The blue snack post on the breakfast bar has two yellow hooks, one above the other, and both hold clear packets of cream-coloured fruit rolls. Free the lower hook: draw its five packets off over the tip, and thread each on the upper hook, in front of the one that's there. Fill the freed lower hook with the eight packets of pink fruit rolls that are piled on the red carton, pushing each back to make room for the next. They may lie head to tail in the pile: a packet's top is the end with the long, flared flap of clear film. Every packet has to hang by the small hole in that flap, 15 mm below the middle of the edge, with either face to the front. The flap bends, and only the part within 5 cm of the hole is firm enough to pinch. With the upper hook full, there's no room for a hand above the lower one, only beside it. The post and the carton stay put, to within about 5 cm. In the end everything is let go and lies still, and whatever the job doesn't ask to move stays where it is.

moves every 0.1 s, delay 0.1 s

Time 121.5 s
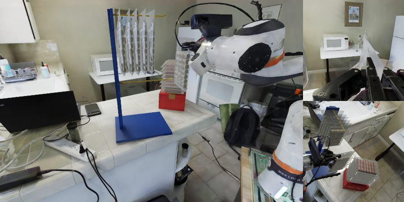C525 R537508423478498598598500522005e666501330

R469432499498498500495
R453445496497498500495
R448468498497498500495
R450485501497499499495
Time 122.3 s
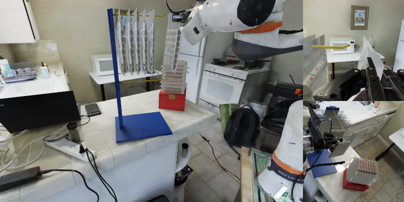C525 R524489420474499597597499526005e659497335

R480494505499503501495
R480494505
R480494505
R482494506
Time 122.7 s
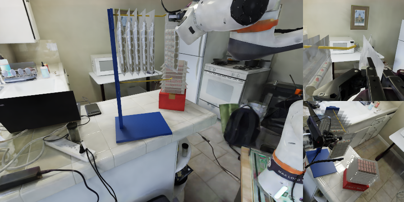C525 R521489419475499597597498525005e656496336

R485495507
R487495508498502502495
R489495508499502502495
R490495507499502502495
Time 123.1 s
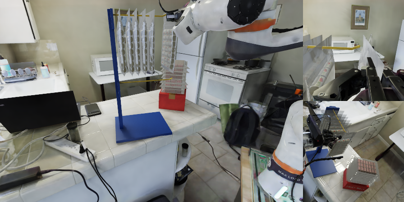C525 R520489419475500597597498525005e654495337

R490495507
R490496506
R491497505
R494499502
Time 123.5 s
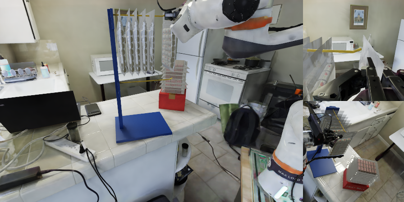C525 R518488420476500597597499524005e652494338

R497499500
hold
R503499498
R504499499
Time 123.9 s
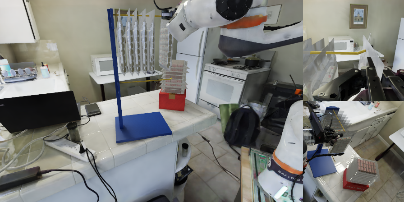C525 R516488421477500597597500523005e650494339

R504500499
R504500499
R504500499
R504500499
R503500499
R503501500
R502502500
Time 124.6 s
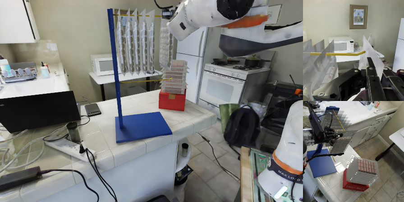C525 R517487421477500597597501523005e651494339

R502502500
R501502500
hold
hold
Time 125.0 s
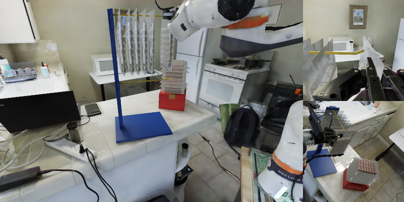C525 R518488421477500597597500523005e651494338

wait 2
R497499500
R496499499
R493498499
R491498498
R488498497
R485499497
R483500498
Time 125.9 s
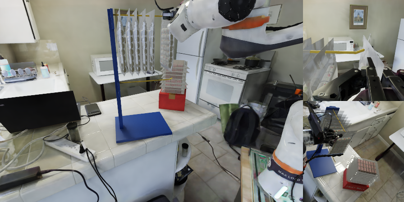C525 R517488419476500597597500524005e651494338

R481501499
R478501499
R475502498
R470502497
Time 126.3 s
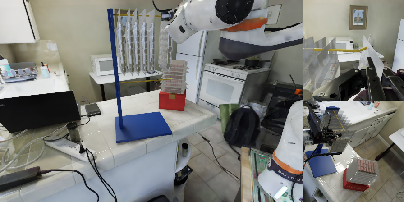C525 R516489419477499597597500523005e649494339

R468501495
R471502496
R474500497
R478498498
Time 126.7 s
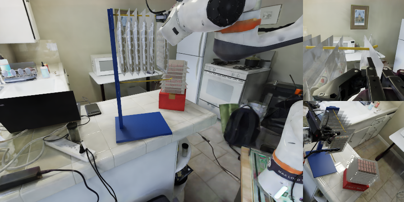C525 R510490418476500597597500524005e645493341

R479497498
R481497498
R481497499
R481497499
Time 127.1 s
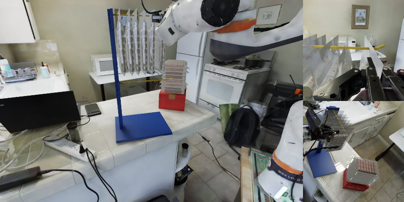C525 R508490417476500597597500524005e643492342

R484497499
R486497500
R488497500
R490497501
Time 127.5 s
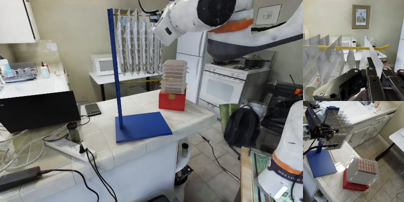C525 R506490417476500597597500524005e641492343

R490497501
R491497501
R491498501
R493499502
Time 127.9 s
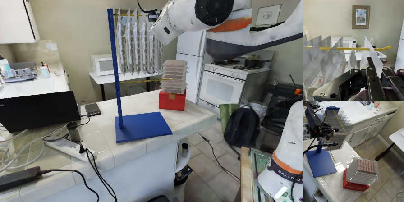C525 R505490417476500597597500524005e640492343

R496500502
hold
hold
R502499499
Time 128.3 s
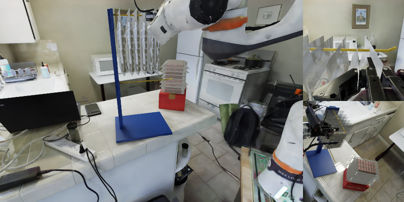C525 R503490418477500597597500523005e638491344

R503499498
R503499499
R503500499
R503500499
R503500499
R503500499
R503500499
R502500499
R502501500
